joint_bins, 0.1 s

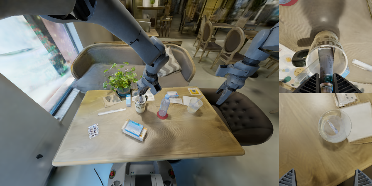R joints 87 -68 -156 -92 33 -37 64, 472 -489 233, 0 0 -100, 88 -48 0, 95. L joints -69 -4 136 -91 -33 24 -52, 542 6 192, 27 19 -94, -60 80 -1, 22. Base. Camera 58 23 685, 71 0 -70, -1 -100 0

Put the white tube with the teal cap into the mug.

128 128 128 128 128 128 128 203 134 129 127 129 134 131 127 40 128 128 128
